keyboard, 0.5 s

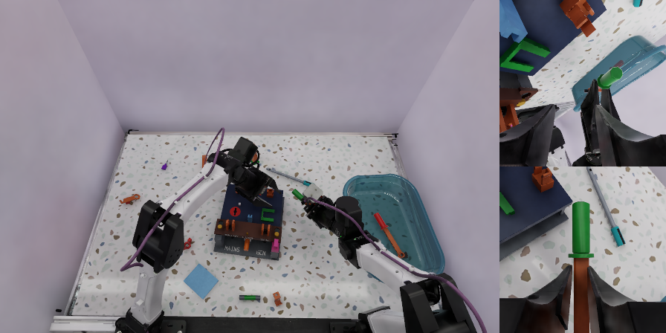R 186 882 451, -50 42 76, 69 -34 64, 16. L 64 848 461, 55 83 8, 57 -45 69, 45. Camera 996, -1 83 56, 100 1 0

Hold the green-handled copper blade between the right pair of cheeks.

R> a31 f22 s15 i1 q5 l1 x16 L> r1
